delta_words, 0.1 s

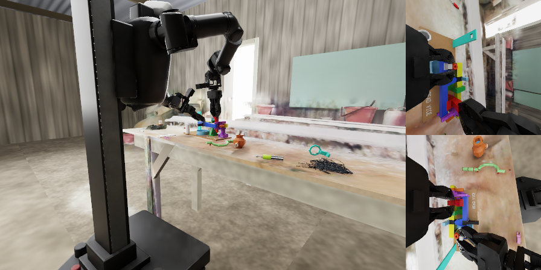R 83 118 1302, 8 100 5, -63 1 78, 18. L -1 156 1397, 66 53 54, 63 0 -77, 25. Camera 258, 0 18 98, 100 0 0

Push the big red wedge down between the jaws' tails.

R down 7 near 4 tipnear 1 close 15 L right 0 tipaway 0 close 13
